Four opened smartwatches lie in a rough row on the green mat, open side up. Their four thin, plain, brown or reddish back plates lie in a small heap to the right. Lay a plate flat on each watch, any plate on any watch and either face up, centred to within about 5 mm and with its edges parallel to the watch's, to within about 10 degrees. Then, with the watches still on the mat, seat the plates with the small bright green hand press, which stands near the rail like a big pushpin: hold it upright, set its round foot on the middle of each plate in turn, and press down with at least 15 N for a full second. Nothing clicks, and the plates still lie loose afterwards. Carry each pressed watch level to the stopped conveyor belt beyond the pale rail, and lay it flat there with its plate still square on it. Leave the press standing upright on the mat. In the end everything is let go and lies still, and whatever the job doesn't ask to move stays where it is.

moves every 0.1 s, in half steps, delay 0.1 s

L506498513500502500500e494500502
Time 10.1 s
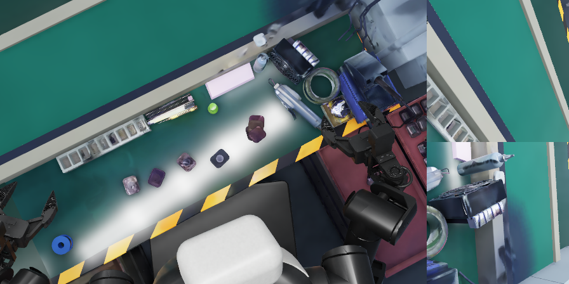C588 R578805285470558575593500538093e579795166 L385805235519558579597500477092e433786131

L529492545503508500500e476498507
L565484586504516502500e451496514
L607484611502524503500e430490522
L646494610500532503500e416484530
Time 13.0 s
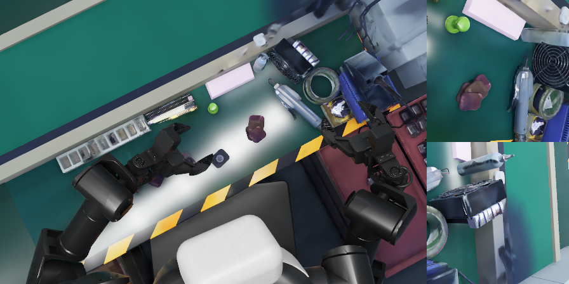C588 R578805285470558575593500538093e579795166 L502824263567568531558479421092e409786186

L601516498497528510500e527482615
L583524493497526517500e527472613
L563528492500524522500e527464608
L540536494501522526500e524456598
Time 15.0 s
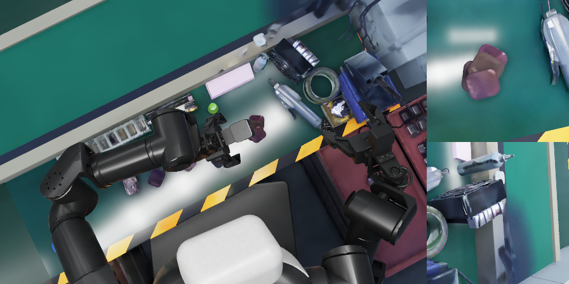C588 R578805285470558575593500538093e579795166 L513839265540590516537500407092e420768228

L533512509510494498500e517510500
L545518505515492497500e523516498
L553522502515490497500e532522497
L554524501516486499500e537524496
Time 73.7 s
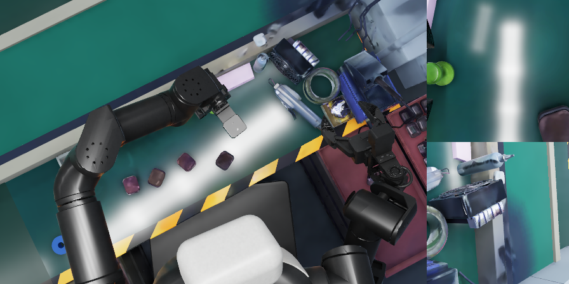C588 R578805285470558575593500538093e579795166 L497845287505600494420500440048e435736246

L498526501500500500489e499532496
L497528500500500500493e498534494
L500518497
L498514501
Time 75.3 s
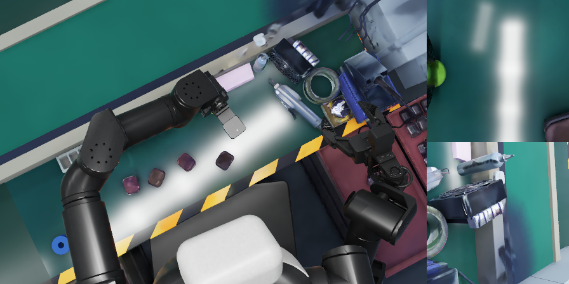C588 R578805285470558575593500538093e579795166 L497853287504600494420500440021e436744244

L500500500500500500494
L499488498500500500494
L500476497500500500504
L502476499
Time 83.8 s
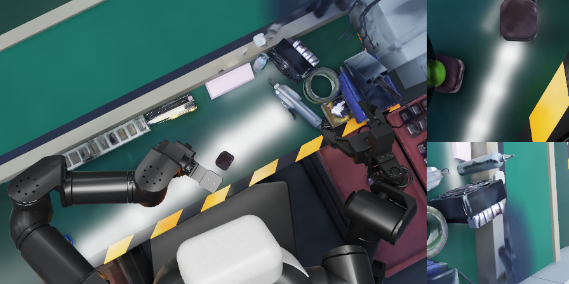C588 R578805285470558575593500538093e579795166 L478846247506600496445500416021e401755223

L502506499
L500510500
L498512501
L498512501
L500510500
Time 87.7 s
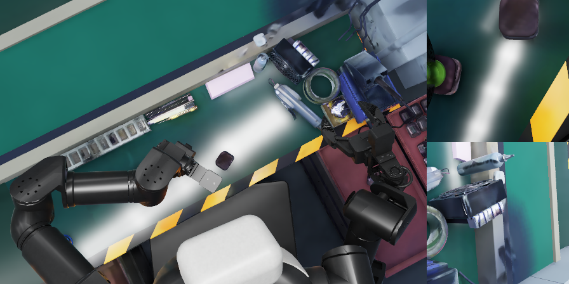C588 R578805285470558575593500538093e579795166 L477849247506600495446499416021e401756222

L501480502
L502486503
L500494503
hold
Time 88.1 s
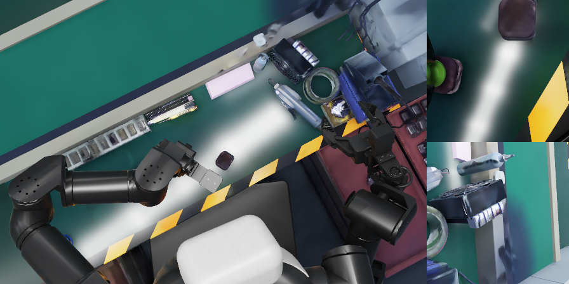C588 R578805285470558575593500538093e579795166 L478847247506600495445499416021e399754221

hold
L475500488500486497490e476494480
L415500459500458497490e434478441
L364498427498440501490e409464405
L377496425499450506490e425468413
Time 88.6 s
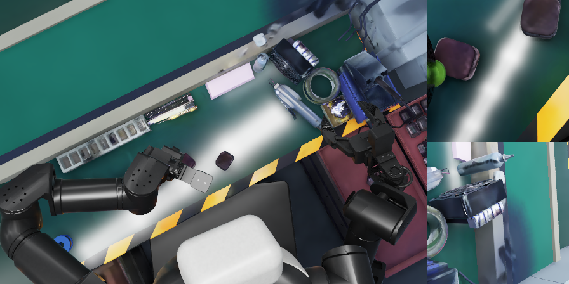C588 R578805285470558575593500538093e579795166 L463846240508600498468501405021e393752215

L440496459500478503490e466484455
L488498486
L500502497
hold
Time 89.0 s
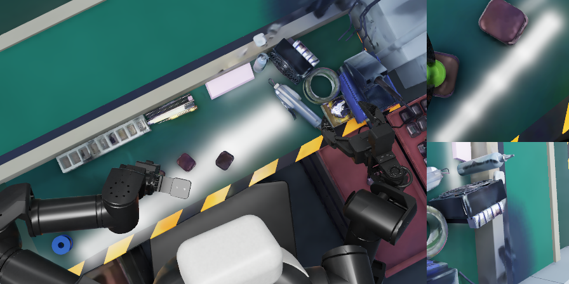C588 R578805285470558575593500538093e579795166 L456846235508600498478500403021e386749207

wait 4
L500504500
L500508500
L500510500
L500510500
L500508500
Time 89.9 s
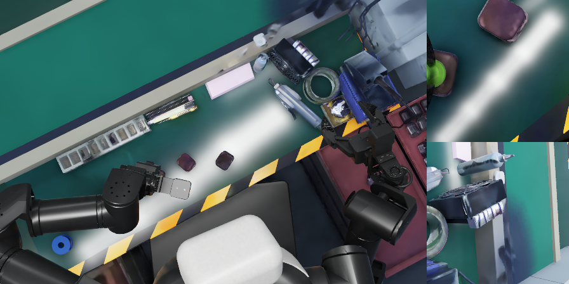C588 R578805285470558575593500538093e579795166 L456847235508600498478500403021e386749207

L500508500
L500508503
L500508503
L498508501
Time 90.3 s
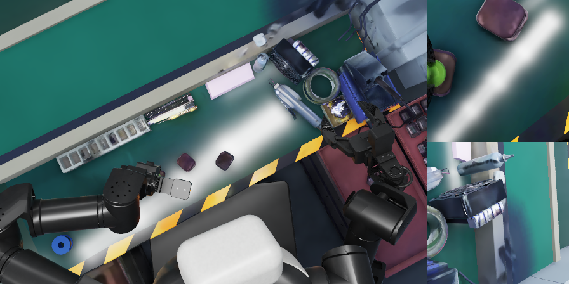C588 R578805285470558575593500538093e579795166 L456849235508600498478500403021e386750207

L499510498
L499508498498500501490
L499508498
L498510497
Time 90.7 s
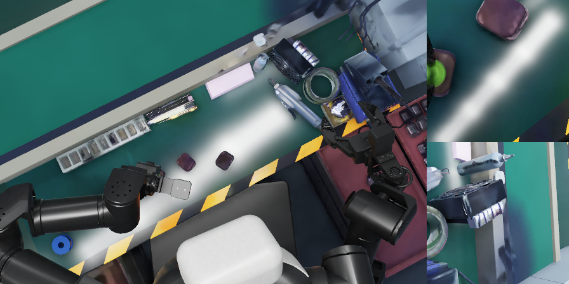C588 R578805285470558575593500538093e579795166 L456849235507600498477500403021e387750207

L497512495
L497512495
L498512497
L498512497
L498512497
L498512497
L498512497
L497512495
L497512495
L498510497
L498512497
L497512495
L497510495
L498510497
L498512497
L497512495
L497510495
L498510497
L498510497
L497510495
L497510495
L499504498
L500496500
L500488500
L500478500
L500484503
L498492504
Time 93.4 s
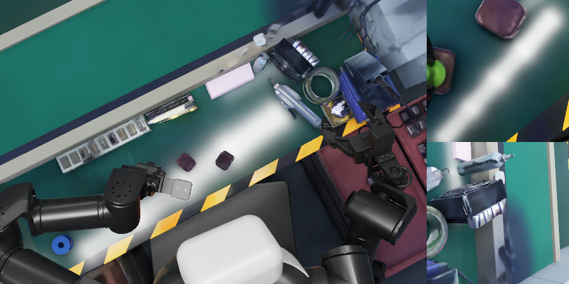C588 R578805285470558575593500538093e579795166 L456847234507600497477499403021e386749207

L498498504
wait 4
L473500497500494500490e484490477
L421500482500480500490e457468428
L383496469501468502490e442450389
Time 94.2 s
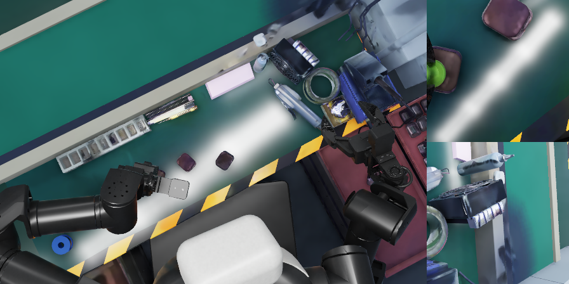C588 R578805285470558575593500538093e579795166 L450847234508600498483499402021e383746202

L399494468501472502490e456454402
L453496482500488500490e480476451
L490498492
hold
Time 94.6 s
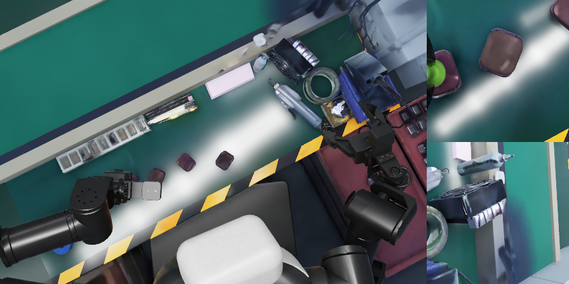C588 R578805285470558575593500538093e579795166 L437846230507600499495500400021e377741189

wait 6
L500504500
L501508502
L501510502
L500512500
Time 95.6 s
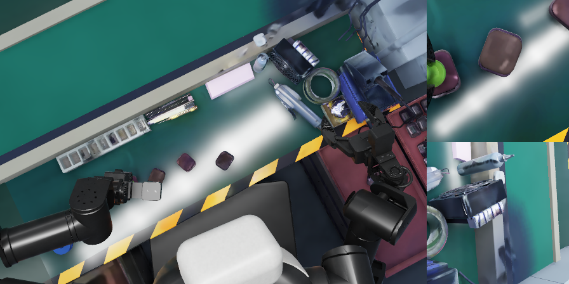C588 R578805285470558575593500538093e579795166 L437847230507600499494500400021e377741189

L500510500
L500510500
L502510499
L500510497
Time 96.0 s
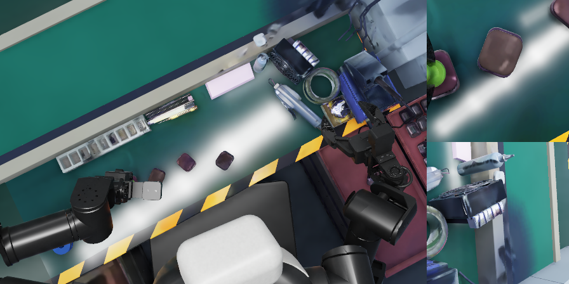C588 R578805285470558575593500538093e579795166 L437848230507600499494500400021e377741190

L500510497
L500510497
L500508497
L499508496
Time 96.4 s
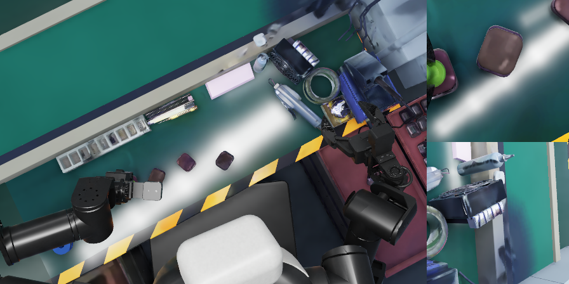C588 R578805285470558575593500538093e579795166 L437849230507600500494500400021e378742190

L498510494
L498512494498498501490
L498510494
L498510494
L498510494
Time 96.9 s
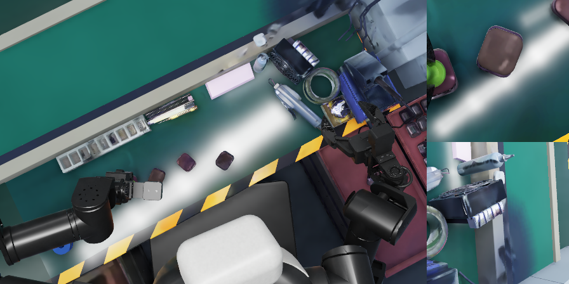C588 R578805285470558575593500538093e579795166 L437849230507600500495500400021e378742190

L498510494
L498510494
L498510494
L498510494
L498510494
L498510494
L498510494
L498510494
L498510494
L498510494
L498510494
L498510494
L498510494
L498510494
L498510494
L498510494
L498510494
L499504496
L499498498
L503490500
L504482502500500500490
L507474507
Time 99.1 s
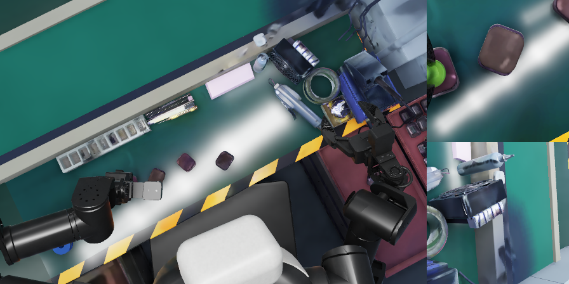C588 R578805285470558575593500538093e579795166 L438848229507600499495499400021e378742190

L505470511
L506470513
L504476509
L505478507
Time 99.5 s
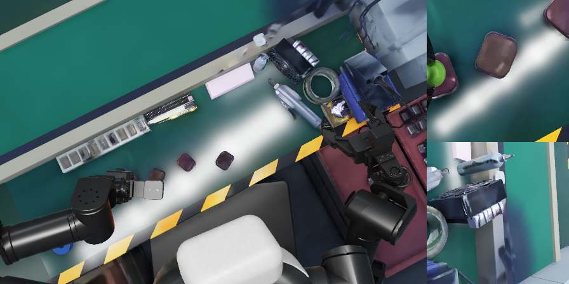C588 R578805285470558575593500538093e579795166 L439842231507600499495499400021e377740191

L505476507
L505482507
L502492506
hold
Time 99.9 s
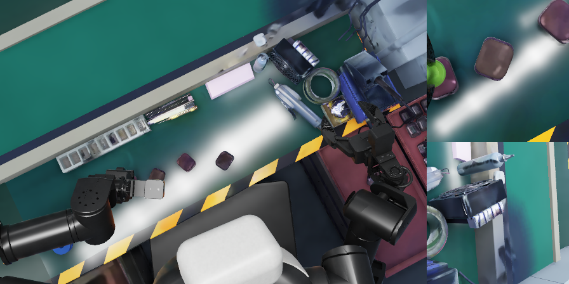C588 R578805285470558575593500538093e579795166 L439840231507600499495500400021e377740191

hold
L500502507e502502503
L504506519502496499490e506506515
L512514535503492500490e512512535
L519516552506488501490e521518554
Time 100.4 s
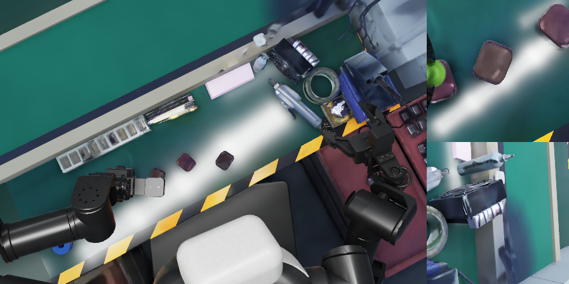C588 R578805285470558575593500538093e579795166 L440841234507600500498500400021e379741195

L529516565504486499490e529520565
L535516571504484499490e537522574
L542512578506484501490e546522580
L552508571504484502490e555524581
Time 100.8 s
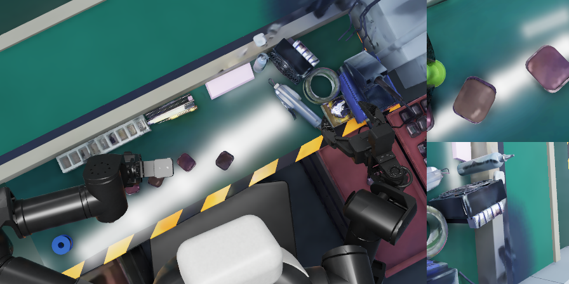C588 R578805285470558575593500538093e579795166 L448845247507600503510502401021e387745209

L562502564503484500490e561522580
L568496552500488500490e563520573
L567490541498490501490e563516566
L565488530498492501490e559512556
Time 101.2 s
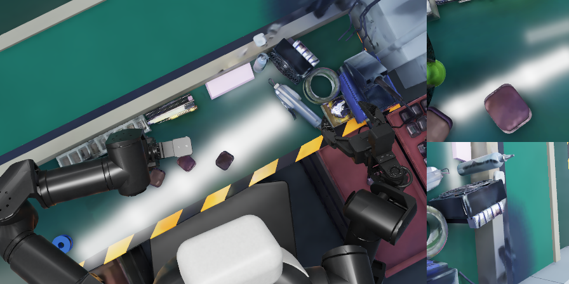C588 R578805285470558575593500538093e579795166 L460844255506600502519501402021e398748222

L559486522e551510545
L545488515499496498490e539506531
L529492509e525504519
L510496508e514502510
